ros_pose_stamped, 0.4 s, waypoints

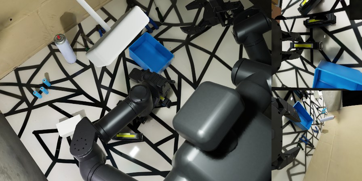R 378 -435 184, 75 34 -57, 40 -92 -2, 108. L 229 -116 67, -24 -5 -97, 7 -100 4, 36. Camera 130 190 1201, 18 -22 -96, -78 -63 0
right_pose: {position: {x: 0.3782, y: -0.4355, z: 0.1843}, orientation: {x: -0.867, y: -0.176, z: -0.453, w: 0.106}}
right_gripper: {position: 0.1078}
left_pose: {position: {x: 0.2289, y: -0.1165, z: 0.0670}, orientation: {x: 0.992, y: 0.031, z: -0.122, w: 0.023}}
left_gripper: {position: 0.0358}

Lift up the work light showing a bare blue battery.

left_pose: {position: {x: 0.2545, y: -0.1128, z: 0.1210}, orientation: {x: 0.987, y: -0.114, z: -0.048, w: 0.108}}
left_gripper: {position: 0.0000}
